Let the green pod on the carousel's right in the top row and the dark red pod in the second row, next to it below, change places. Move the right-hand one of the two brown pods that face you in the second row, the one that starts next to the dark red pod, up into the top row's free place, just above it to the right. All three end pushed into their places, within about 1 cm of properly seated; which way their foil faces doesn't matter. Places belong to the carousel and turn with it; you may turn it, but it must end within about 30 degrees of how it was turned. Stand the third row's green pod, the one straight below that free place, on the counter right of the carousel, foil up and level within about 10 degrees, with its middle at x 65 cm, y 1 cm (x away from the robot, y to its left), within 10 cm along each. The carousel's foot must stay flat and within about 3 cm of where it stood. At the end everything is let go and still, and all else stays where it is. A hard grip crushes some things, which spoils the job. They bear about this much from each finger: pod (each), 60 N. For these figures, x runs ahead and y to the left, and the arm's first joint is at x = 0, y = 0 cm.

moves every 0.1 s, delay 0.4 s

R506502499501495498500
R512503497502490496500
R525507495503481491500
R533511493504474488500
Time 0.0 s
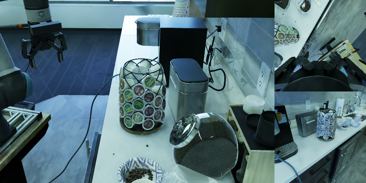C529 R420604484501600501415502447085

R543515491505466485500
R546516490506462484500
R549516490507460483500
R549516490507460482500
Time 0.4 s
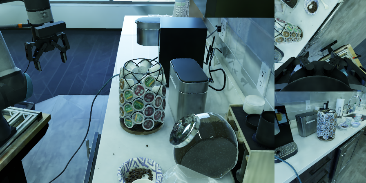C529 R424605483507600503422507437085

R549516490507461482500
R549516489507461482500
R548515489507460483500
R549515489506460482500
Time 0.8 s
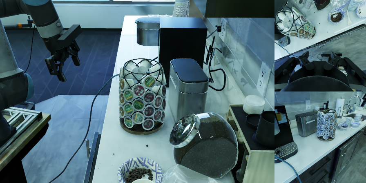C529 R443610479524595519469527409085

R548515489506460482500
R548515490507460482500
R548515491507460483500
R548515491507461483500
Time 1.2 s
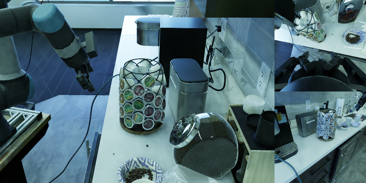C529 R461616475530586542524536410085

R543513492506465484500
R538512493505468485500
R531512499504474488500
R527512504504478491500
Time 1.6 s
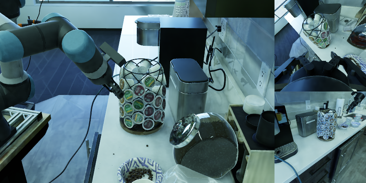C529 R479621471522575562572531438085

R519513515503485494500
R515513522502489496500
R508511523501495498500
R505508518
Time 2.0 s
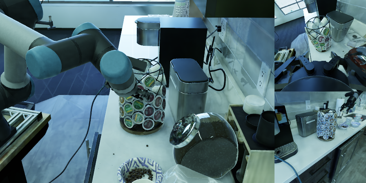C529 R493625468508569572594518472085

R501504510
R500502505
R499501502
R499501502
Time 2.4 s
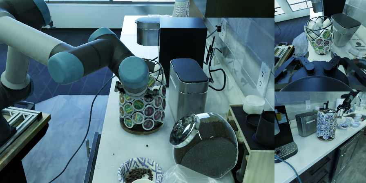C529 R498628475503567574598513484085

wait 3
R501501509500500500475
R502503516501500500475
R503505525501501500476
R503507528501501500490
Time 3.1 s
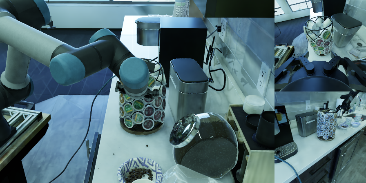C529 R498629476503567574598514484085

R502506526
R502505521
R502504515
R502503512
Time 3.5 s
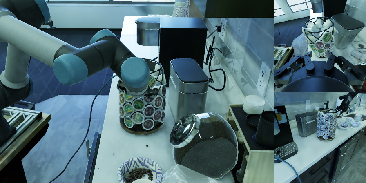C529 R499631482503566575598514484060

R501502506500501500460
R500500503500501500460
R500500500500500500460
R500500500500500500460
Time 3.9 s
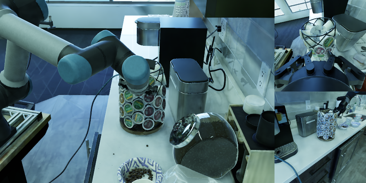C529 R499633490503566575598514484060

R500500500500500500460
R500500500500500500460
hold
hold
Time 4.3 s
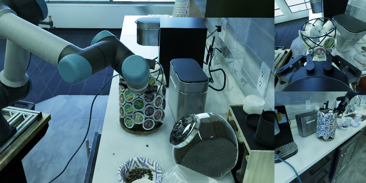C529 R500633491504566575598514483045

hold
R499497491
R498495482
R497492473
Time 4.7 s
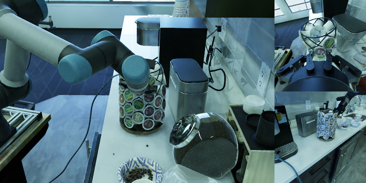C529 R499633491504566575598514483045

R497492469
R494490469500502499490
R492490470500504499490
R484490484500511497490
R479490497500517496490
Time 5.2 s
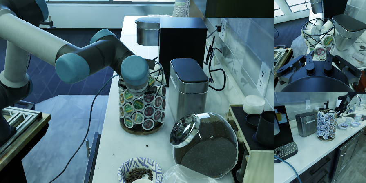C529 R499631486503566575598514484045

R471488512500525493490
R469487517499528492490
R470488518499527493490
R474490516499523494490
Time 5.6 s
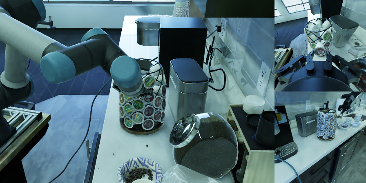C529 R495627477511566575596511475045

R482494510500516496490
R486496507500511497490
R494498502500505499490
R497499501
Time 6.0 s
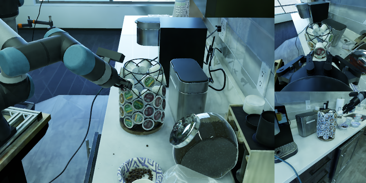C529 R484623483541564565584503445045

R500501499
R499501499
hold
hold
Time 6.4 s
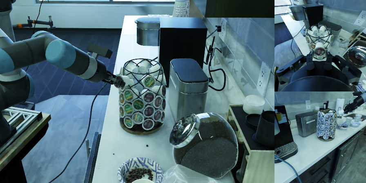C529 R480621486551562559576500435045

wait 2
R504503504501500500490
R508504509502500499490
R512506514
R512506516
R513506517
R513506517
R513506516
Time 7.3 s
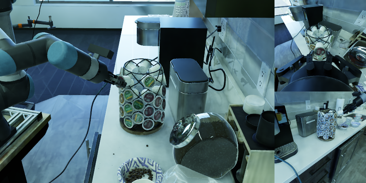C529 R482622488551561560576500435045

R511506515
R508504511
R506504509
R503503505500499500515
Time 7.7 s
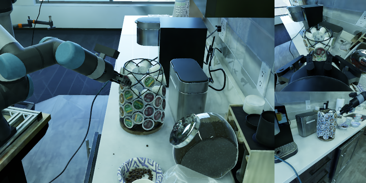C529 R486624493552561560576500435045

R502502504500499500515
R501501502500500500515
R501501502500500500511
hold
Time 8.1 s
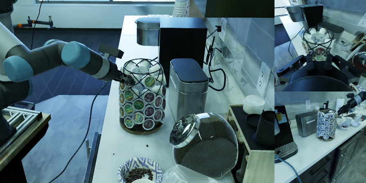C529 R489625497552561560576500435045

hold
hold
hold
hold
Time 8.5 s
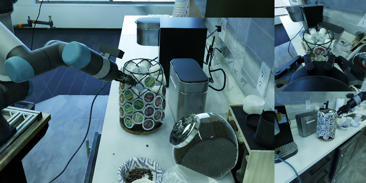C529 R490625497552561560576500435060

hold
R495498493
R489495487
R488493481500497500500
R491492479499495500500
R504494480497487500500
R514497483496481500500
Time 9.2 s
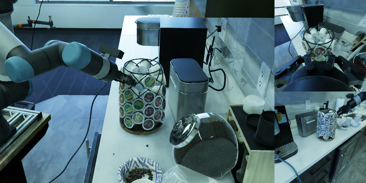C529 R489626497551561561576500435060

R525499484495473501500
R529500484494469501500
R533500489494467501500
R533500494494467501500
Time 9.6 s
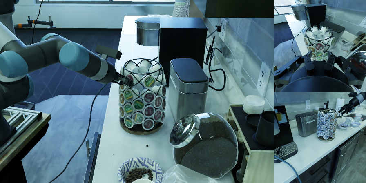C529 R487624490544562565583500444060

R532500501495469501500
R530501503495470501500
R526501505496475501500
R522501504496479500500
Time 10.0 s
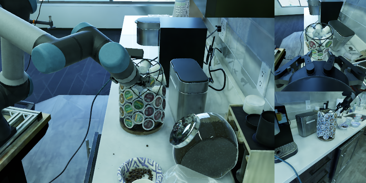C529 R498623485516568572598498480060

R515501503497485500500
R510501502498490500500
R504501501499495500500
hold
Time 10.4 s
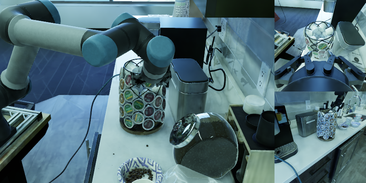C529 R508623486489572568599500516060

hold
hold
hold
R499501506502500501500
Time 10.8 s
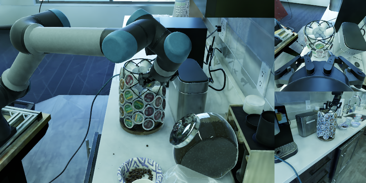C529 R512624487482574565596500527060

R497503512503499501500
R496504515
R495504514
R496501511
R497500510
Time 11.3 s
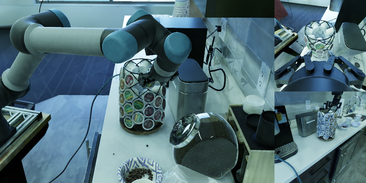C529 R512624488481573565596500528060

R499499506500500500460
R499499503500500500460
R499498501500500500460
R499499500500500500460
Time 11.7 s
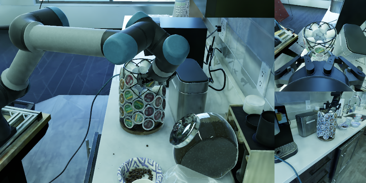C529 R510625492480572566596500529060

R500499500500500500460
R500499500500500500460
hold
hold
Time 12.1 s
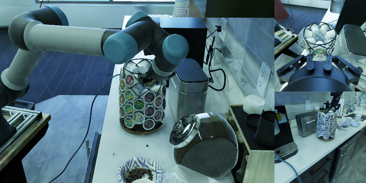C529 R510625493480572566596500529044

hold
R502498493
R504496485
R507495476
R508495472
R508495470500502500490
R506496469
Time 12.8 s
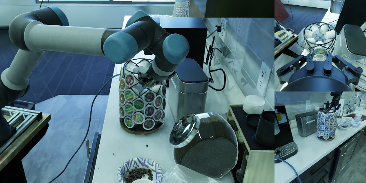C529 R510625493480572566596500529044

R498501474499507500490
R490505479499511500490
R476511488498519500490
R469513493498523500490
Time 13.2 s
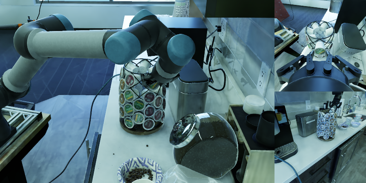C529 R513622483480572566596500528044

R467513498498524500490
R472510498498520499490
R480507498498514499490
R486505498499510500490
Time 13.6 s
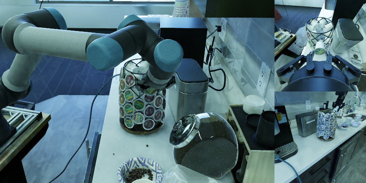C529 R508625477491573568599501512044

R494502498500505500490
R497501498
R500500498
hold
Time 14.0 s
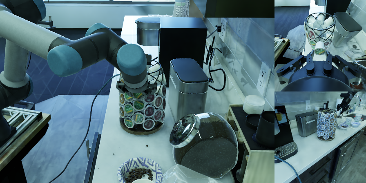C529 R499628477507575566600500490044

hold
hold
hold
hold
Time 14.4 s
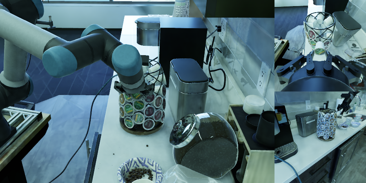C529 R497629476509575566599500486044

hold
R501502506501500500490
R503503512502499500490
R504505518
R504505520
R503506522
R503505522
R503505521
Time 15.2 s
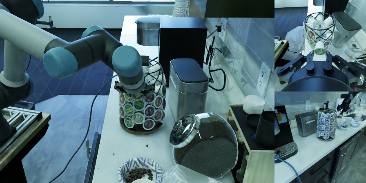C529 R498630478509574567599500486044

R503504518
R502503515
R501502512
R501501508501500500516
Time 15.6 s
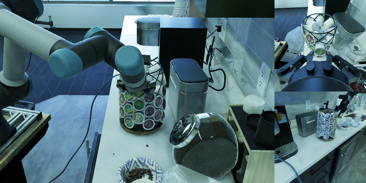C529 R499632485509574567599500486044

R500501504501500500516
R500500502501499500516
R500501502500499500512
hold
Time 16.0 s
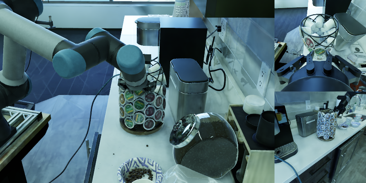C529 R500633490509574567599500486044

hold
hold
hold
R499498492
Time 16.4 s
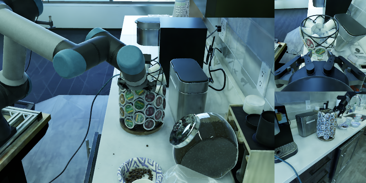C529 R500633490509573568599500487060

R498495483
R495493479500503500500
R493492480500506500500
R487490493499515500500
R484488504498521501500
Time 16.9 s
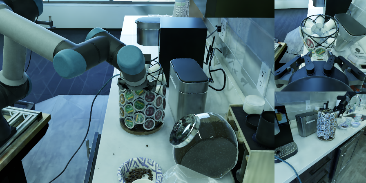C529 R500632489509573568599500487060

R479486514498528501500
R478486515498530501500
R479487514498527500500
R483489512498523501500
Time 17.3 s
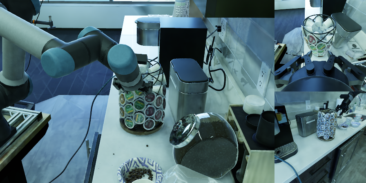C529 R496630485516574566597500476060

R488492507499515500500
R491495505499511500500
R496497502500505500500
R498499501
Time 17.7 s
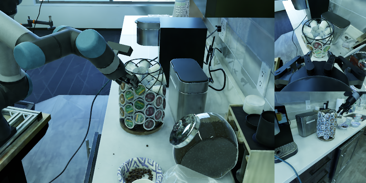C529 R489625490536576554583500444060

hold
hold
hold
hold
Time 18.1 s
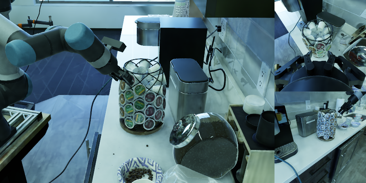C529 R486623492543576548575500434060

R504501504499499500500
R509502508
R511504511
R510504510
R508503508
R507503507
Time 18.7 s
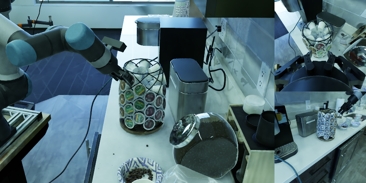C529 R487623493542577548575500434060

R504502504500500500460
R503501502500500500460
R501500500500500500460
R501500500500500500460
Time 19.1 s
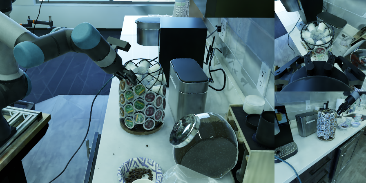C529 R490625496542577548575500434060

R501500500500500500460
R501500500500500500460
hold
hold
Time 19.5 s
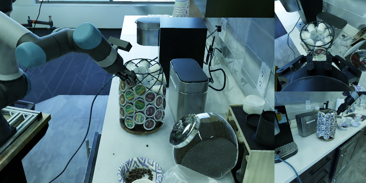C529 R491625497542577548575500434045

R494497494
R488495487
R482492479
R480492477
R482491474500497500490
R484490472500495500490
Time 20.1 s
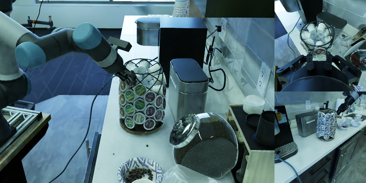C529 R490625497542577548575500434045

R500493473501487500490
R512497476501482500490
R530500478501473499490
R535501479501469499490
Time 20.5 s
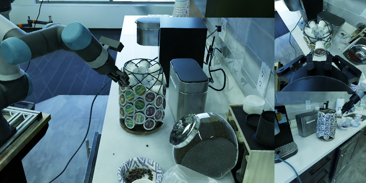C529 R483622488541577549577500436045

R541502485501466499490
R540503490501467500490
R541503499502468500490
R540503503502468500490
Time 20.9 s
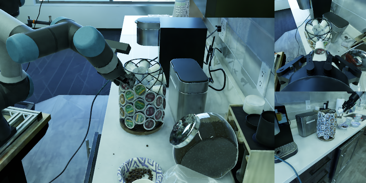C529 R489620479527576559591501458045

R536503507502472500490
R531503506501475499490
R522503504501483500490
R515503502500488500490
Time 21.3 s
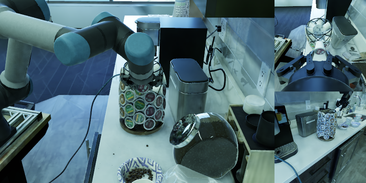C529 R502621476504575566600501494045

R506502501500495500490
R502501500
hold
hold
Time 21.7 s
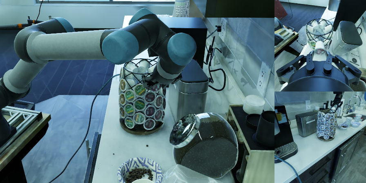C529 R515621478482574565596500527045

hold
hold
R498502506
R496504512501499500490
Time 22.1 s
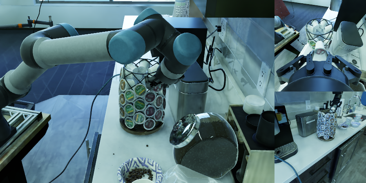C529 R516622478480574564595500530045

R494504518
R494503519
R493503521
R493503521
R494502519
